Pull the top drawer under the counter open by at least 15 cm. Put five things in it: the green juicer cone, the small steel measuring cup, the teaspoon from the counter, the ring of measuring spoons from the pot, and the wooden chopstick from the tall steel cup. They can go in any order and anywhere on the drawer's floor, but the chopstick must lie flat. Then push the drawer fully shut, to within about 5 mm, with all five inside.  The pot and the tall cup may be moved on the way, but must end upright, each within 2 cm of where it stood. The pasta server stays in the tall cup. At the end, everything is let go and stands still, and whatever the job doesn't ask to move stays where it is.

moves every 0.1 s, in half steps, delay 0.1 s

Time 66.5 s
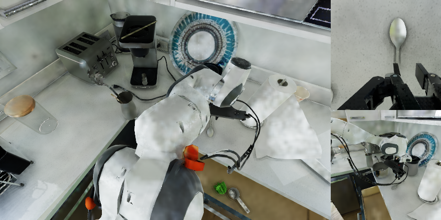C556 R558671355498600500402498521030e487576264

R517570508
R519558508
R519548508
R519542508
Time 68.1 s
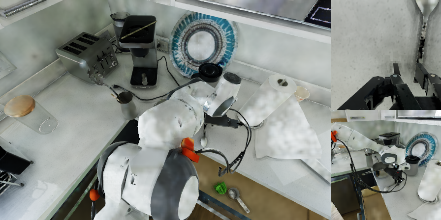C556 R558687355498600499402499521030e486580268

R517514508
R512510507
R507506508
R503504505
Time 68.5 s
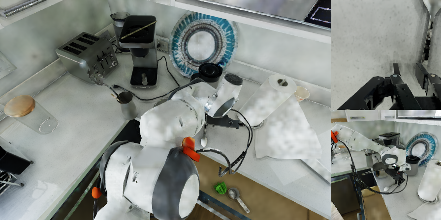C556 R560688355499600500402499520030e487581269

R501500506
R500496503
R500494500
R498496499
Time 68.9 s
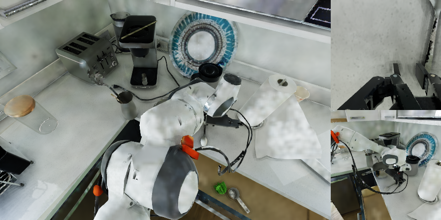C556 R560689356500600499402500520030e487582270

R500496497
R497496497
R497496497
R497496497
R497496497
R497496497
R497496497
R497498497
R497498497
R497498497
R497498497
R497472497
R497448497
R487428482
R475418464
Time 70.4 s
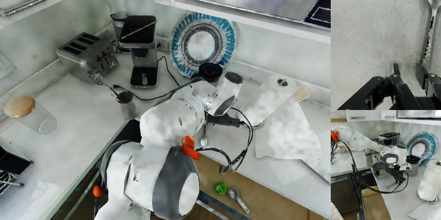C556 R560686356499600500402499520030e487581269

R456438439
R437464421497504497500
R437488421
R445518428
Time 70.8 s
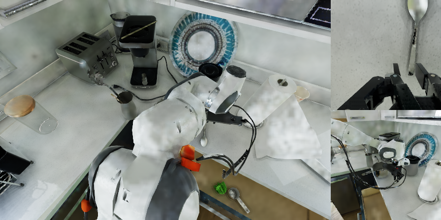C556 R556676351499600500402499520030e484575262

R459536442
R473540450
R486542466
R495536478502500494500
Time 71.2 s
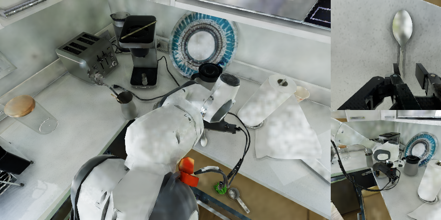C556 R549680344497600499402498521030e482570256

R500532487502500494500
R501528493
R503522497
R502522501
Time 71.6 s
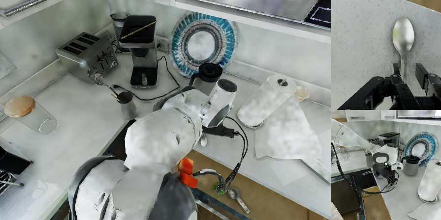C556 R549684342498600498402498521030e482570256

R503524503
R505526504
R507530503
R510526503
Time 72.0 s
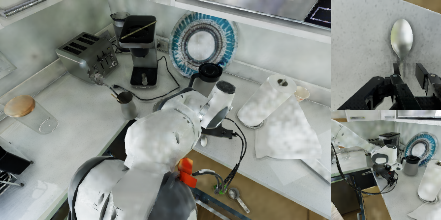C556 R548685342498600499402498521030e482570256

R512522502
R513518503502498494500
R512516504502498494500
R512514504
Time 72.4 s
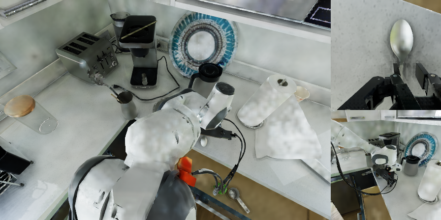C556 R548686341498600499402498522030e482570257

R512514504
R509514502
R507510501
R504506501
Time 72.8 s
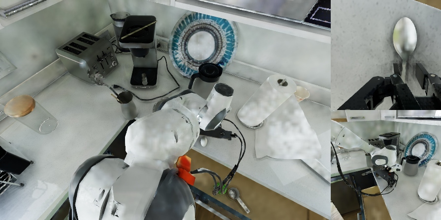C556 R549688342500600499402500521030e481571257

hold
hold
R499496502
R499496502
R499496502
R499496502
R499496502
R499496502
R499496502
R499496502
R499496502
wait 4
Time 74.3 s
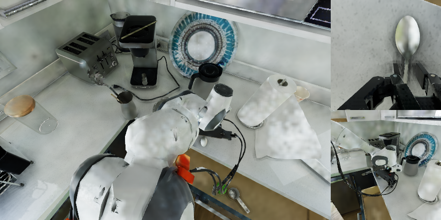C556 R549688342501600500402501521030e481571258

hold
R497498497499500502470
R497498497499500502470
R497498497499500502473
R497500497499500502483
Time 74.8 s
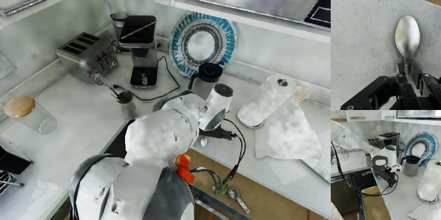C556 R549688342501600500402501521012e481571258

R497500497499500502493
R497500497499500502494
R498500499499500502494
hold
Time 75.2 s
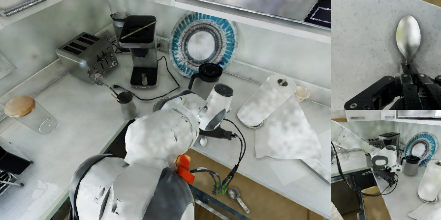C556 R549688342500600500402500521007e481571258

hold
hold
hold
R501472498
R501444498
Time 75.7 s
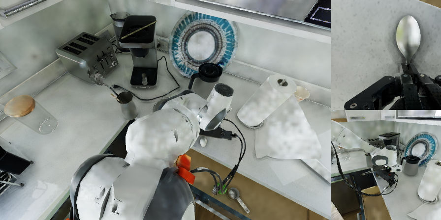C556 R549688342500600499402500521007e482571257

R522416469501496498494
R542396439500492497494
R549416414501490498494
R546446404502488501494
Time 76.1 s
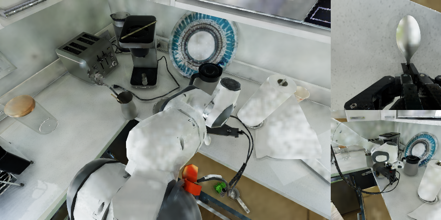C556 R553677339501600499402501518007e484567252

R539478398500486503494
R521498419499488502494
R522504425500488500494
R528504427501486498494
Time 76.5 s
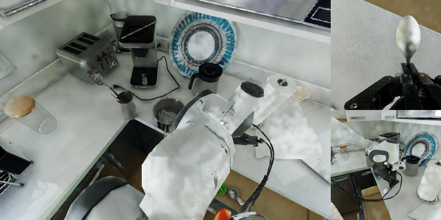C556 R561671327499600500401499514007e489562241

R538502420501484498494
R531502435503488497494
R534500435504488498494
R537500435505486497494
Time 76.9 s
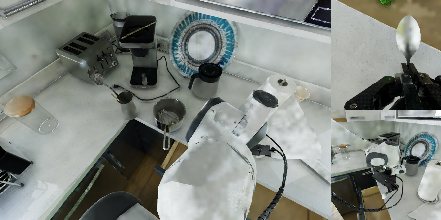C556 R567671316499600498400499508007e493560235

R546500427505484497494
R536502442507488498494
R536500439507488498494
R539500436507486498494
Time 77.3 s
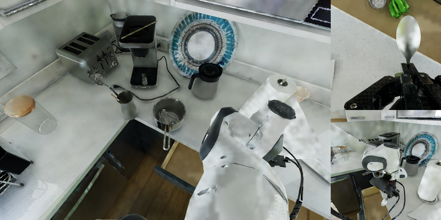C556 R573670305499600497400499503007e497558227

R545500428505484497494
R535504444507486498494e524496445
R536504442506486499494e520498447
R539504439504486498494
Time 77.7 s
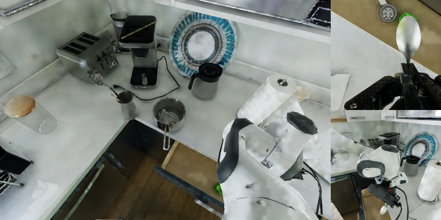C556 R580669295499600498400499497007e501557219

R544502433503484497494
R534504445503488497494
R535504441504488498494
R537504438503486500494
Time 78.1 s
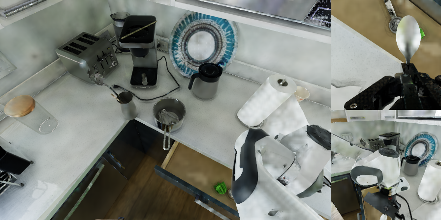C556 R587668285499600499400499491007e503557213

R543502427503484500494
R535504441501486498494
R534508438501486498494
R537512435500486500494
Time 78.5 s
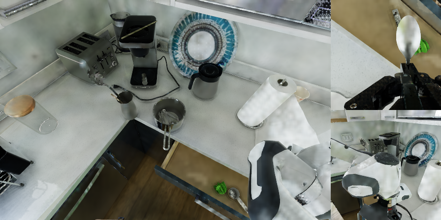C556 R593667275500600500401500486007e504557208

R542516426500484500494e507502488
R534514442500488500494
R530536453501490498494
R527558463500492497494
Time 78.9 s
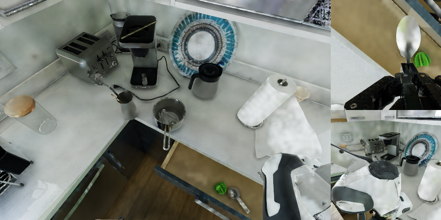C556 R599668265499600500402499480007e505558206

R529572467500492497494
R528586474495494493494
R523592490495496491494e563522482
R516590503499496492494
